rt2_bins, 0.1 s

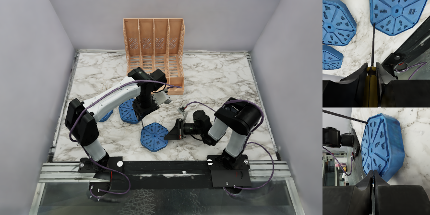R 127 -12 43, 13 94 -31, 30 -33 -89, 0. L 176 116 170, -3 -5 -100, -89 -45 5, 17. Camera -217 57 967, 48 -4 -88, -3 -100 3

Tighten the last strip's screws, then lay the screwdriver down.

0 128 128 128 128 128 128 255 126 127 128 128 126 82 254
